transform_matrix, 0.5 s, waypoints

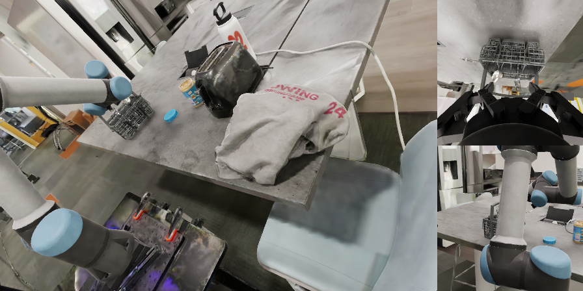R 522 454 199, 13 77 -63, -99 8 -10, 85. Camera 134 -720 501, 39 70 -60, 47 -71 -52
matrix: 0.026 -0.991 0.130 0.522 -0.638 0.083 0.766 0.454 -0.770 -0.103 -0.630 0.199; gripper: 0.085

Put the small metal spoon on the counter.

matrix: -0.052 -0.996 0.074 0.501 -0.568 0.091 0.818 0.496 -0.821 0.001 -0.570 0.186
